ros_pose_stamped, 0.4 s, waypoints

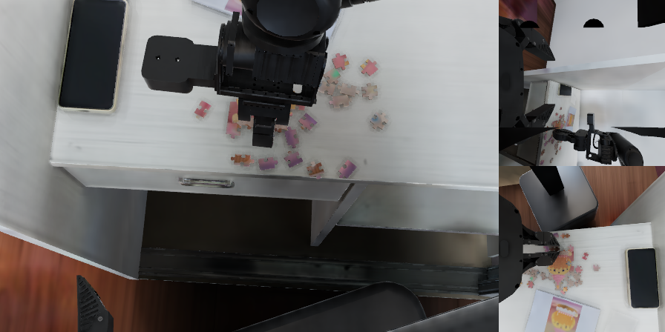R 381 -61 32, 0 0 -100, 91 -41 0, 14. L 267 234 157, 95 -15 -26, -16 -99 -2, 108. Camera 149 33 797, 24 -7 -97, -30 -95 0
right_pose: {position: {x: 0.3811, y: -0.0613, z: 0.0318}, orientation: {x: 0.840, y: 0.542, z: -0.003, w: 0.001}}
right_gripper: {position: 0.0137}
left_pose: {position: {x: 0.2666, y: 0.2339, z: 0.1574}, orientation: {x: 0.792, y: -0.071, z: 0.605, w: 0.041}}
left_gripper: {position: 0.1078}

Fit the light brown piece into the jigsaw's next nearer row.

right_pose: {position: {x: 0.3858, y: -0.0508, z: 0.0260}, orientation: {x: 0.841, y: 0.541, z: -0.002, w: 0.001}}
right_gripper: {position: 0.0108}
